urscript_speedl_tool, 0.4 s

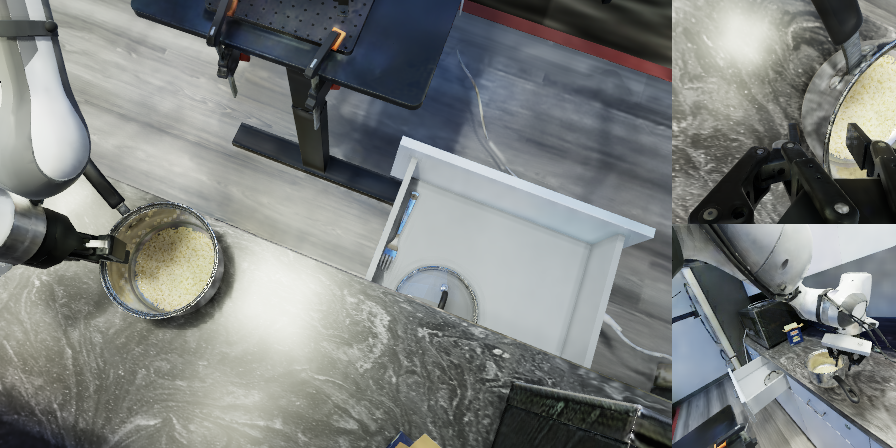R -343 739 136, 22 98 1, 98 -22 -5, 44. Camera 823, 0 97 24, 100 0 0

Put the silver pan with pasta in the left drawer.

speedl(in_tool([0.000, -0.001, 0.009, 0.01, 0.00, 0.00]), a=5)
rq_move(245)
